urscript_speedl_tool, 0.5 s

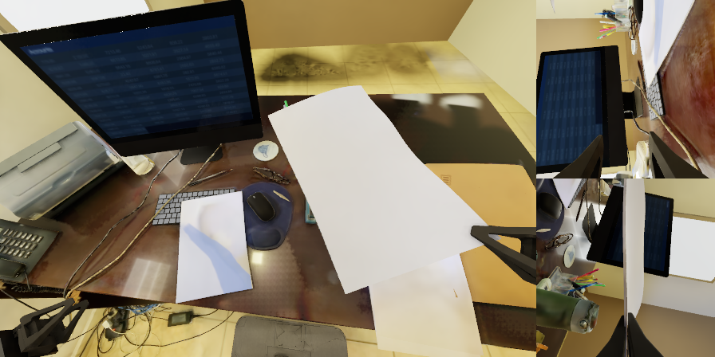R 265 278 67, -84 15 53, -19 -98 -3, 2. L -478 475 -27, 66 10 74, -7 99 -7, 35. Camera 586, -7 85 51, 100 8 0

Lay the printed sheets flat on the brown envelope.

speedl(in_tool([-0.047, -0.031, -0.091, -0.07, -0.23, 0.00]), a=5) # right
rq_move(255) # right
speedl(in_tool([0.000, 0.000, 0.000, 0.00, 0.00, 0.00]), a=5) # left
rq_move(152) # left
